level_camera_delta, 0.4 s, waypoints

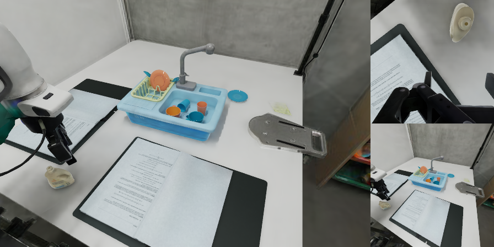R -325 432 339, 5 100 0, -53 3 85, 73. Camera 559, 0 69 73, 100 0 0

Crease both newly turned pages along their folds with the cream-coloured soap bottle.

R438504472504521500501
